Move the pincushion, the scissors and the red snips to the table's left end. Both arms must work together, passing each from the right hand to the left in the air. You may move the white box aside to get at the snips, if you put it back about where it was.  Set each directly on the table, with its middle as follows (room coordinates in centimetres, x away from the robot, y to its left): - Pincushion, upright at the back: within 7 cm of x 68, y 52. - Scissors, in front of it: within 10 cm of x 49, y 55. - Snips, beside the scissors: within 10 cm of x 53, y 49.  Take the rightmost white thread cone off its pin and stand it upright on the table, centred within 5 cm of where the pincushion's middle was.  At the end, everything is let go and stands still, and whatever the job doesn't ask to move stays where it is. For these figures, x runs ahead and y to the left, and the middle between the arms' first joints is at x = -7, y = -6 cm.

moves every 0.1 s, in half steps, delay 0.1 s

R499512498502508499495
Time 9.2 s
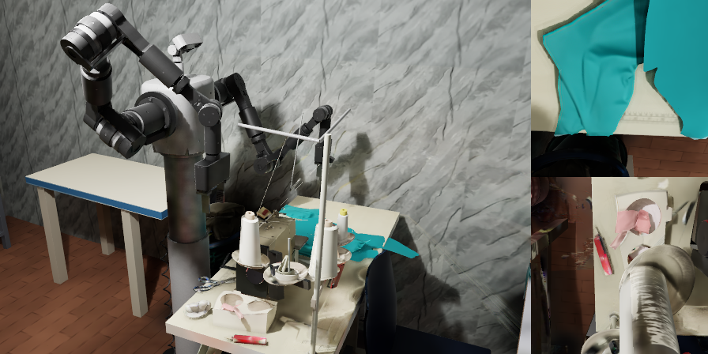C520 R468644575497600499538502592080e407514562 L570686770497600501464500407080e514675781

R495524493501516497500
R490548491502532495486
R486568490504546494487e515528467
R481590488507552495482e525540459
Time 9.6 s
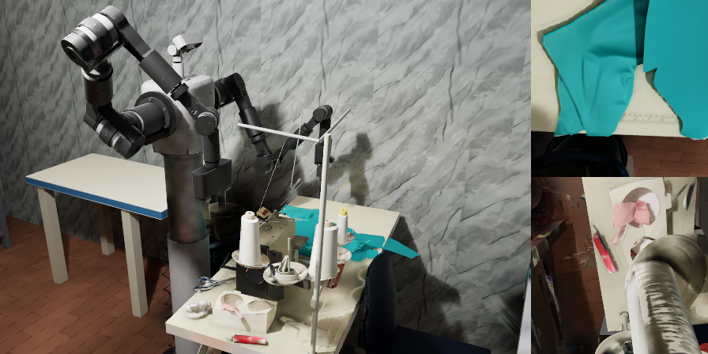C520 R469651575502600501554498584068e410517560 L571686770497600501464500407080e514675781

R480608492512558491485
R475618494514554491489
R471622498514546491492
R468622505518542491500
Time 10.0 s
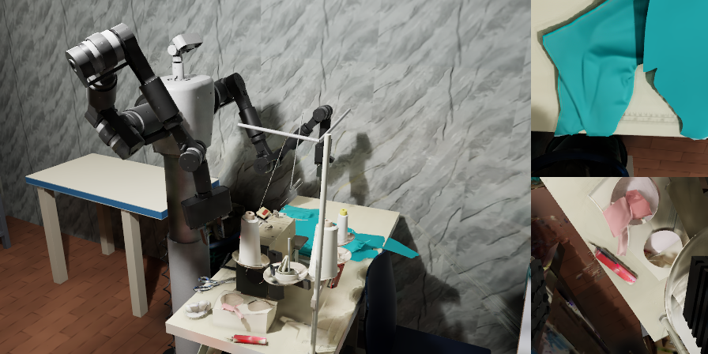C520 R467674573514599508582484556049e417528550 L571686770497600501464500407080e514675781

R469624514522542490500
R471616521527548486500
R470604530531550486500
R472594540535554485500
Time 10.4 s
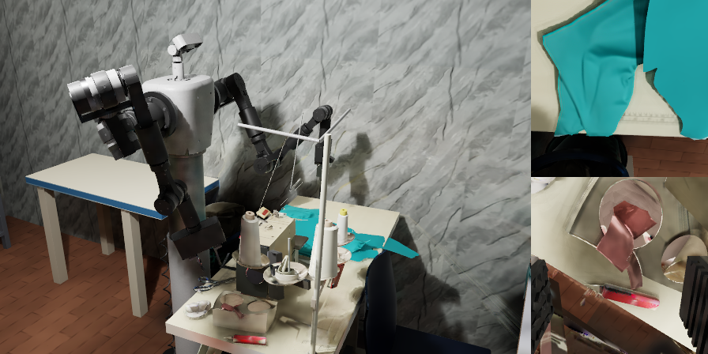C520 R465697576530594517592467522047e420551534 L571686770497600501464500407080e514675781

R473588544538556486500e426666420
R469578556543554489500
R467570567545550490500
R465562574549548493500
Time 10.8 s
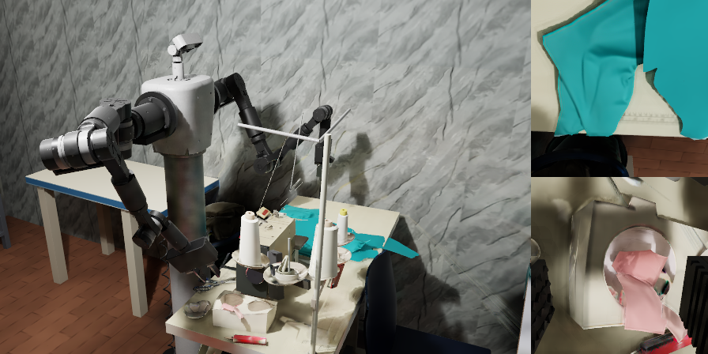C520 R463712587552581527585455473047e407584519 L571686770497600501464500407080e514675781

R464554588550544492500
R461544597550542492500
R457538603550540492500e550648533
R448530608552540492500e541664547
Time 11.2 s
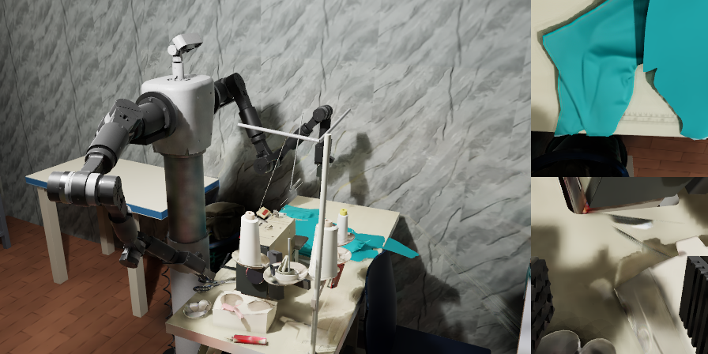C520 R459720602570564531562465430047e408612520 L571686770497600501464500407080e514675781

R443524617554538491500
R452526607547534494500
R464528598538528494500
R487526575528518496500
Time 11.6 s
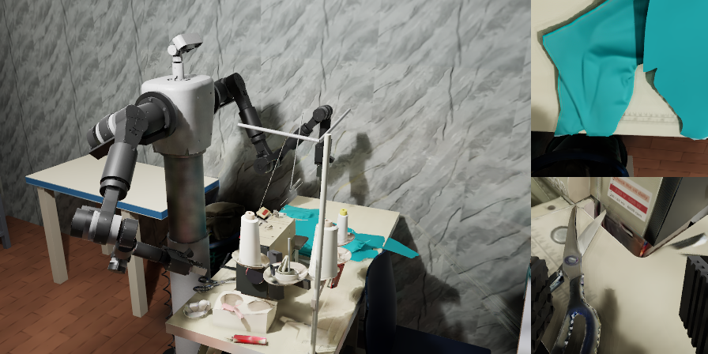C520 R451725620584547527536489407047e412643530 L571686770497600501464500407080e514675781

R504528556518510498500
R515518531509504497500
R512514517e521512518
R510506509e521504510
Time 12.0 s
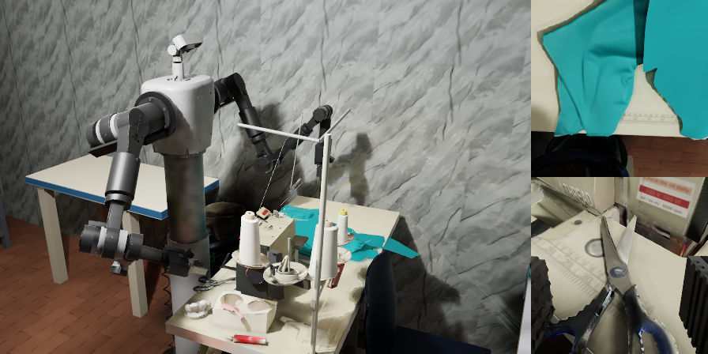C520 R452729629587542526529499404047e412657539 L571686770497600501464500407080e514675781

R503500509
R500498506
R500500506
R500500506
R500498506
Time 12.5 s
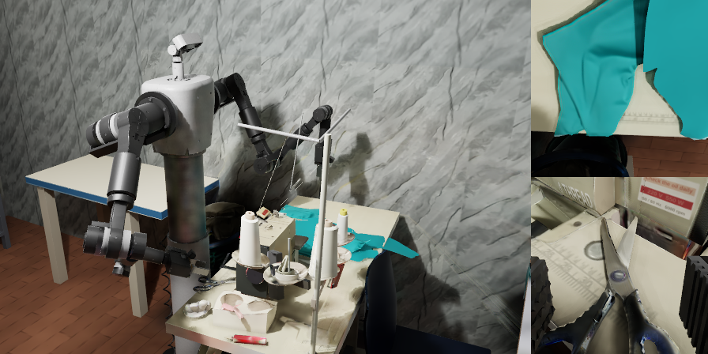C520 R453730629587542526529499404047e414657540 L571686770497600501464500407080e514675781

hold
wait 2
R508506504
R515512505
R529524509
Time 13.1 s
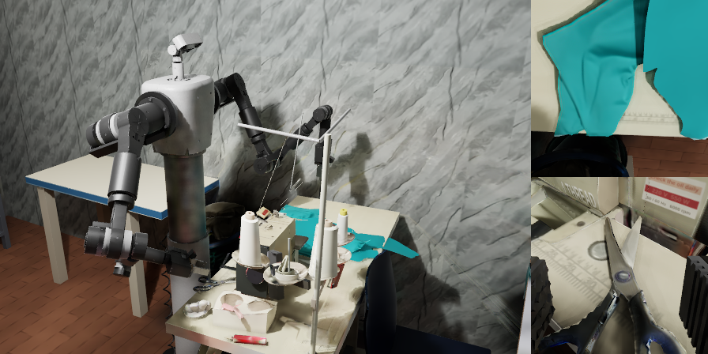C520 R453731630587542527530499404047e415658541 L571686770497600501464500407080e514675781

R543532514
R550534516
R550536516
R536530512
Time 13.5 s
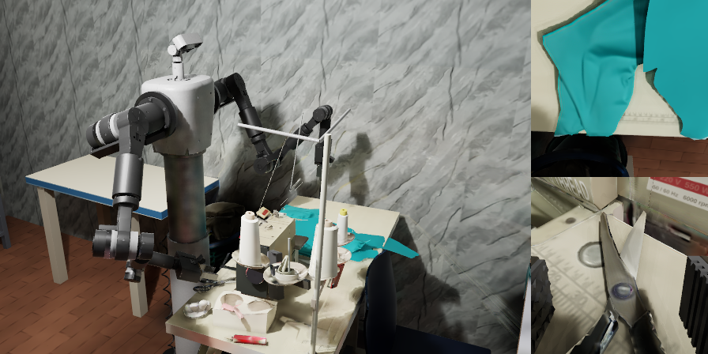C520 R462738633587542527530500404047e419660544 L571686770497600501464500407080e514675781

R527528509
R515520505
R506512504
R501506502
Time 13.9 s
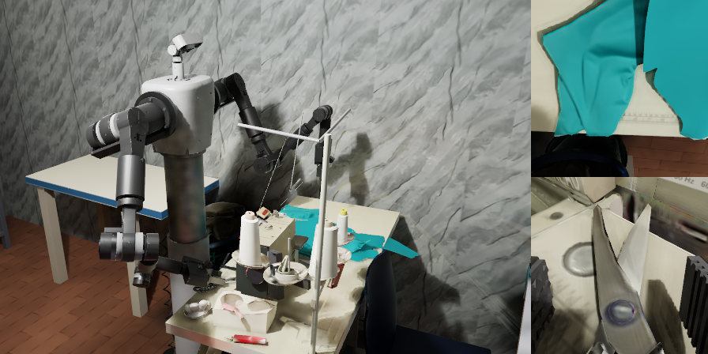C520 R467743634587542527530499404047e421662547 L571686770497600501464500407080e514675781

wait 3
R500502500
R500504500
R502504499
R500504500
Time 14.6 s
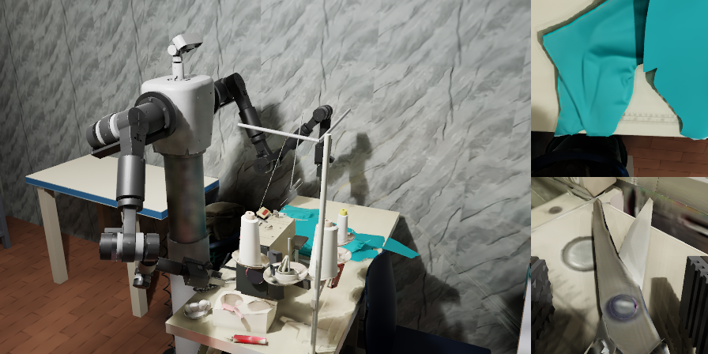C520 R467744634587542527530499404047e421663548 L571686770497600501464500407080e514675781

R500504500
R500506500
R500506500
R500504500
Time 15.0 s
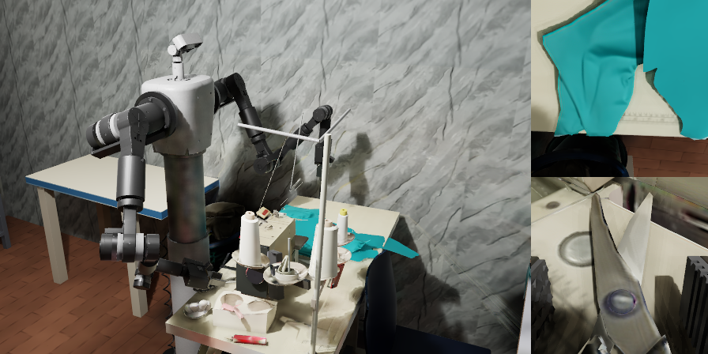C520 R467745634587542527530499404047e421663548 L571686770497600501464500407080e514675781

R500504500
R501506502
R500500500
R500500500
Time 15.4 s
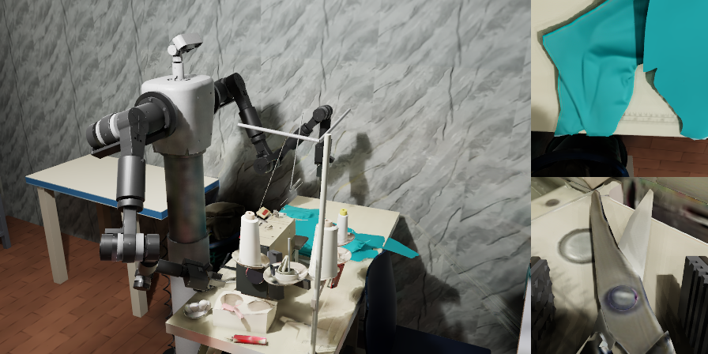C520 R467745634587541527529500404046e421664548 L571686770497600501464500407080e514675781

R500502500
R499498498
R497498499
R497498499
R499500498500500500460
R500500500500500500460
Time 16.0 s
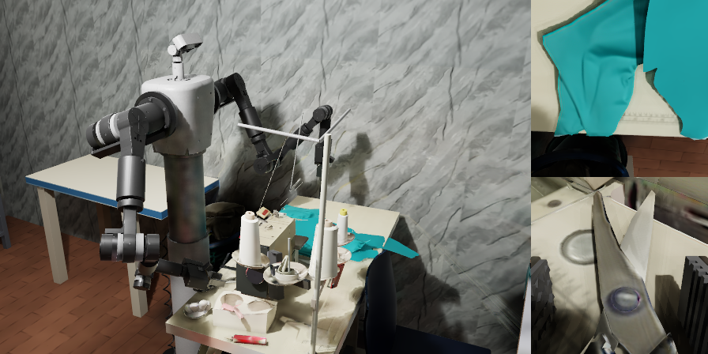C520 R467745634587541527529500404038e421664548 L571686770497600501464500407080e514675781

R500500500500500500470
R500500500500500500480
R500500500500500500480
R500500500500500500480
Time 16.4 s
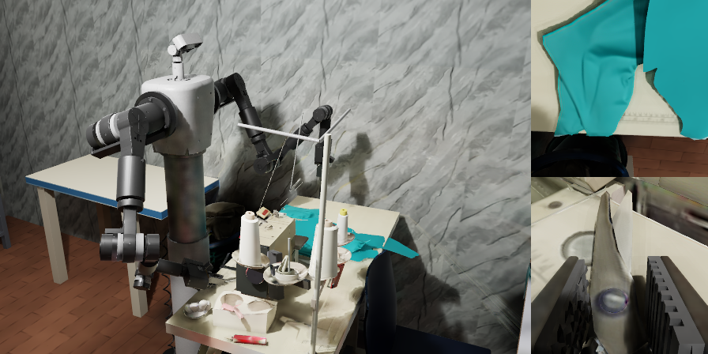C520 R467745634587541527530500404021e421664548 L571686770497600501464500407080e514675781

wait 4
R494500502 L496502495501498502500
R487500505 L494502489499494503500
R474494510 L487504477499488504494
R462490512 L482506468498484507494
R463480528501494502490 L477506460496482508491
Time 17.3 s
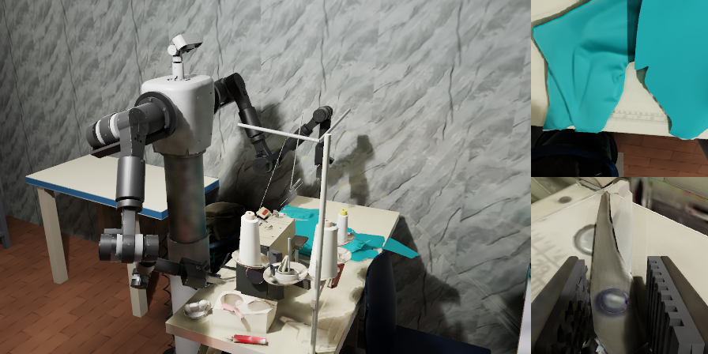C520 R463744635587541526529500404021e421665549 L569687767495600501470499405076e513675778

R468470541501488502490 L473506455499478509493
R495460562500478500490 L471508451500478511491
R516452579500468500490 L471508449497478510493e485496469
R541446596502460499490 L471506449497478510491e487498475
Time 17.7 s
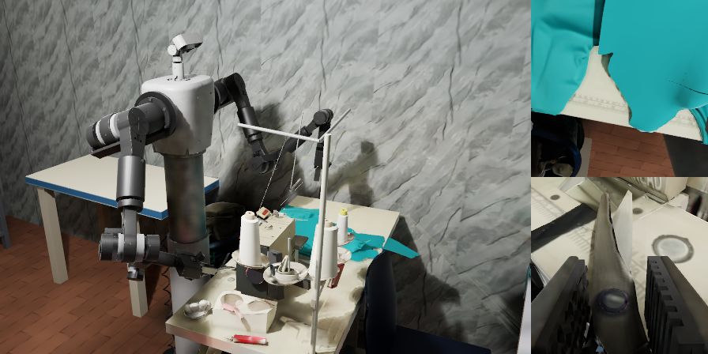C520 R458738646582543537541500409021e423663549 L563688758488599498487497401064e509674769

R556448605502456499490 L475504454499478509493
R561450608499464498490 L472506453500478511492
R565450608499472496490 L470506452498478511494
R558452617501486497490 L470504452498478511494e484498478
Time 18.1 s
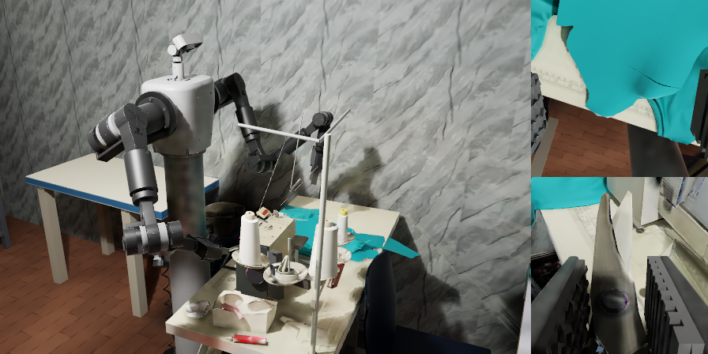C520 R469729668568544559565500424020e439656553 L558689748482598495505496400053e506672762

R560454617503498497482 L470504452500478511495e487502488
R555458622504504499482 L471504455501478508500
R558460617502510499482 L469504456500478511500
R563460613504512501490 L468502454500480511500
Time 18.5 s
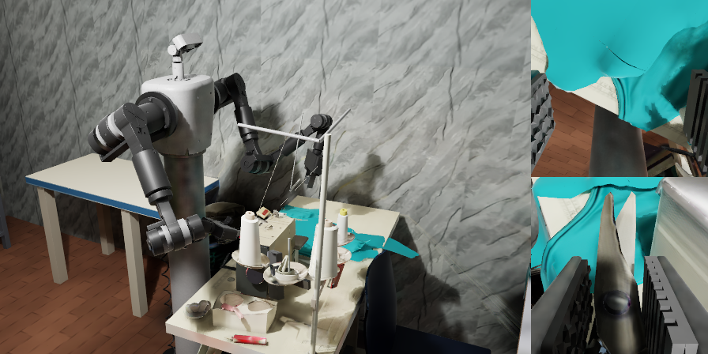C520 R481721691568544559566499424019e451660569 L552690738475597491523497403048e502672757

R571458606504512499490 L471502455500480511500e494506502
R585460592502514499490 L475506467501484508500
R595460586502514499490 L478510476500490506500
R605464570501514497490 L482516481499494504500
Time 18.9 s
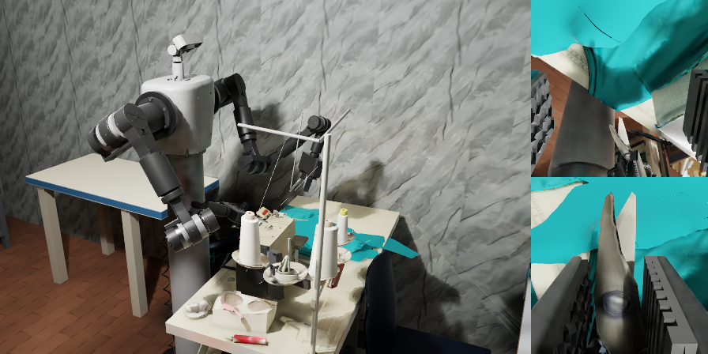C520 R498715710574544551557500418019e459664589 L546691730470594487537499407048e500672755

R610470558503514497490 L486518490
R606478540502512499490 L488518496e502522535
R599484528502510499490 L490518497e508522544
R569490515501506497490 L498514505
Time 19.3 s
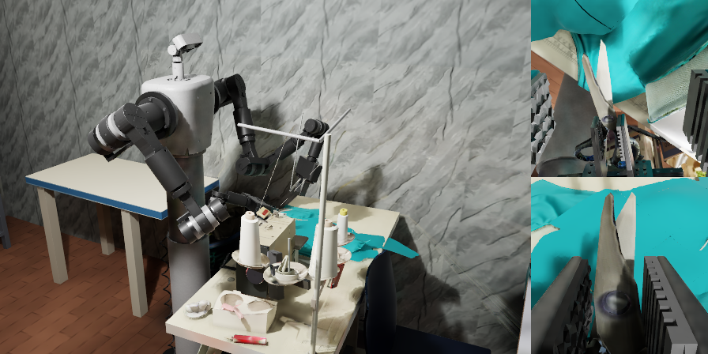C520 R520711720579543544549500413019e465662603 L542695727468594486539499408048e498675758

R546492509499504498490e523474523 L499510503
R520496503e518478515 L498504501e508508521
R506494504 Le509506518
L502502506
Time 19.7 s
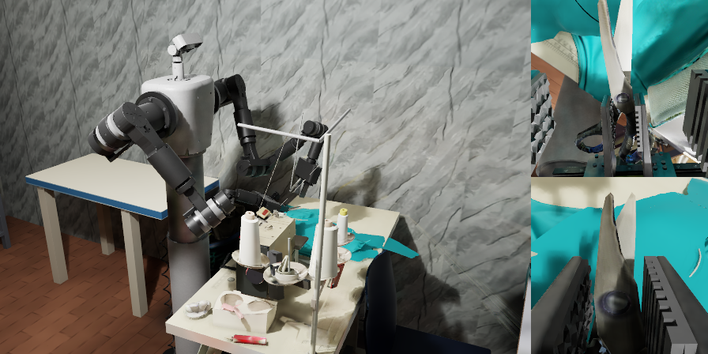C520 R529710721580543542546500411018e469658607 L542696727468594486539500408048e499677762

hold
hold
hold
hold
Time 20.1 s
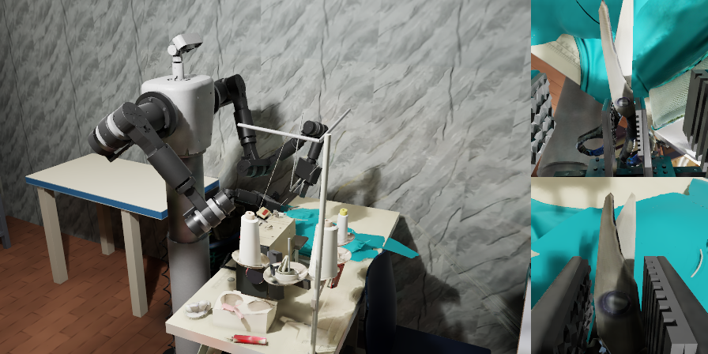C520 R528710721580543542546500411018e469658607 L542696728468594487539500408048e500677763

L497508497
L492516496
L486534497499498498500e493524539
L480548492e487532552
L479550501500500500500
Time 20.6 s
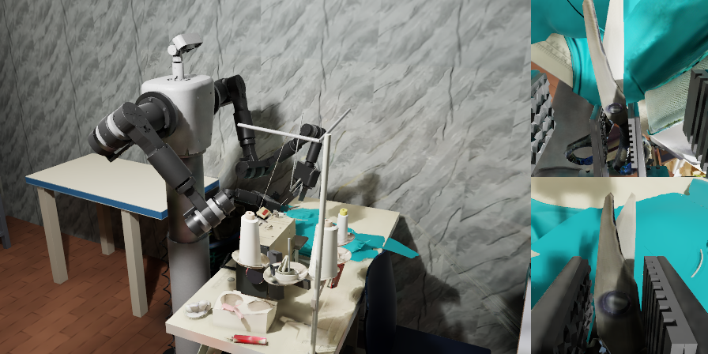C520 R528710721580543542546500411018e469658607 L540701726469594485540498408048e498680767

L480548499
L484542497
L489534498e501516544
L493522498e513512548
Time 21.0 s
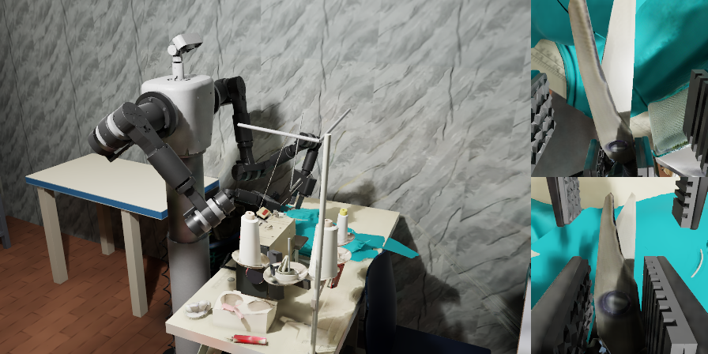C520 R528710721580543542547500411018e469658607 L537710724470594484540497409048e494684772

L498518507
L499508504499500498460
L499502503499500498460
L500500500500500500469
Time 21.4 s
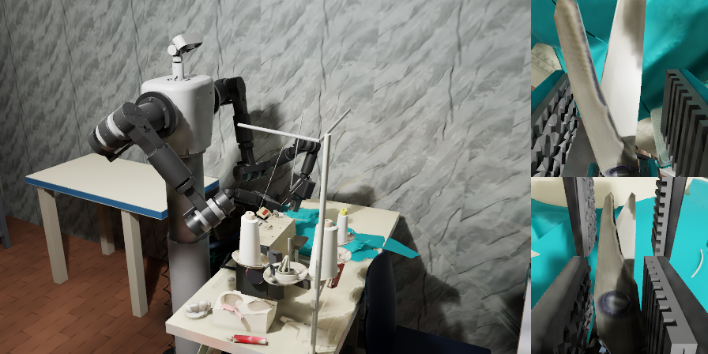C520 R529710721580543542546500411018e469658607 L536713725470594484540497408025e495686778

L500500500500500500482
L500500500500500500482
L500500500500500500482
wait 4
R502500499500500500526
R500500500500500500526
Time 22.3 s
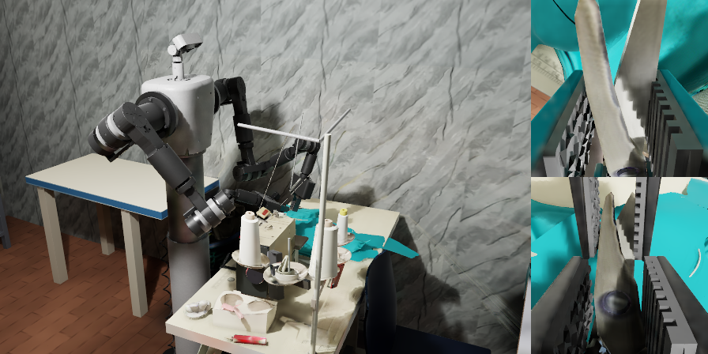C520 R529710721580543542546500411022e469658607 L536713725470594484540498408018e495686778

R500500500500500500518
hold
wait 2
R497496499 L503502501
R494494496 L506504504
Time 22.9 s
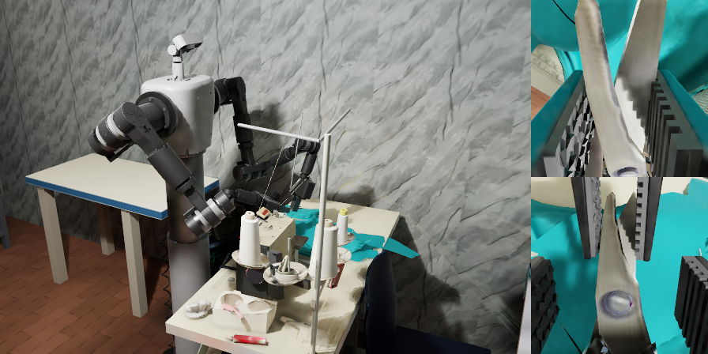C520 R529710721580543542546500411044e469658607 L536713725470594484540497408018e496686778

R479490490 L521508511500498500490
R465488485 L533510520500496500490e535494536
R437490480 L546510539503484501490e534496547
R416496475e487512475 L559514555504472501490
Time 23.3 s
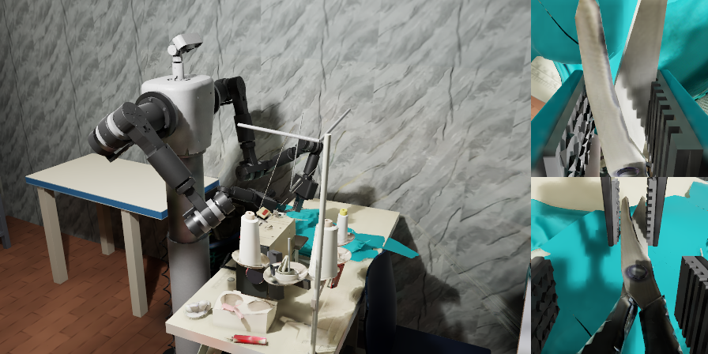C520 R523706720580542542546500411044e468658605 L541715727470594483543497410018e498685782

R398510465501498502508e476522468 L562516565502454499490
R392516456501498502508 L556516571503444501490
R395528434499502503518 L552520579503438501490
R403532421499504503516 L552520579503434501490
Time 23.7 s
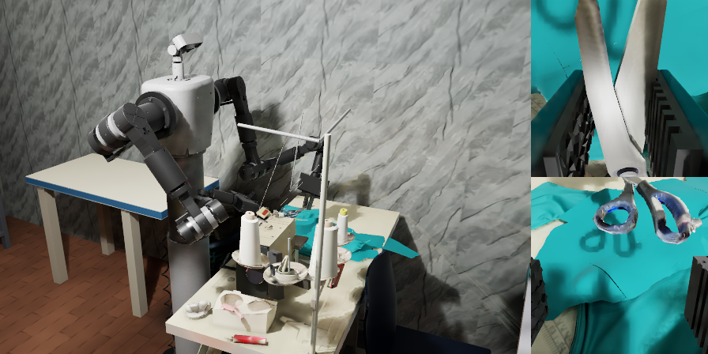C520 R502707712580541543547500412057e463663598 L553718741477594476572499430018e499686789

R411536407499504503515 L551520581503432501490
R421536399499504503510 L548518580503434501490
R434534388499502503506 L547518581501434502490
R437534380 L547518583500432500490
